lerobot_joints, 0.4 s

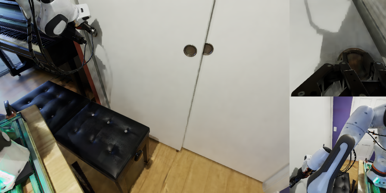R joints 29 30 15 -120 30 197 -9, 585 443 171, 56 42 -71, -35 90 26, 32. Camera 219 -487 548, 44 57 -70, 76 -65 -5
{"j1.pos": 28.8, "j2.pos": 30.4, "j3.pos": 14.6, "j4.pos": -119.5, "j5.pos": 29.9, "j6.pos": 196.6, "j7.pos": -9.4, "grip.pos": 37}

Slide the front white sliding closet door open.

{"j1.pos": 20.2, "j2.pos": 27.9, "j3.pos": 14.7, "j4.pos": -122.4, "j5.pos": 23.5, "j6.pos": 197.7, "j7.pos": -12.1, "grip.pos": 37}
